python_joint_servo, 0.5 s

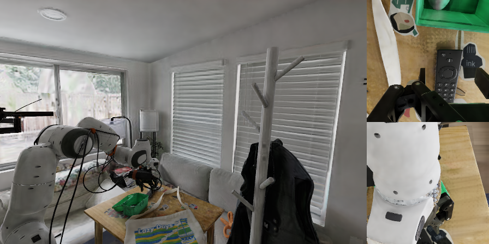R joints 9 9 9 -117 0 136 -12, 590 196 45, 15 7 -99, -50 86 -1, 67. Camera -41 -732 622, 70 70 -12, 71 -71 3
arm.servo_j([0.156, 0.166, 0.165, -2.044, -0.006, 2.378, -0.201])
arm.gripper.move(0.067)

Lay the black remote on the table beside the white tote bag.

arm.servo_j([0.150, 0.083, 0.167, -1.976, 0.019, 2.215, -0.213])
arm.gripper.move(0.088)
